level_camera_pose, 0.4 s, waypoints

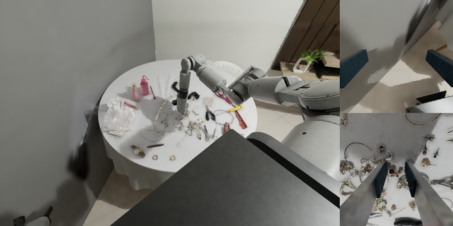R 69 705 633, -2 100 -9, 18 9 98, 27. L -552 780 141, -32 69 64, 89 -1 46, 94. Base. Head -38 47. Camera 719, 0 73 68, 100 0 0
R517676408498600491518509598027 L362695285468569564589499546094 B500500500 E500500

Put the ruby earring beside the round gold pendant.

R517676408498600491518509598024
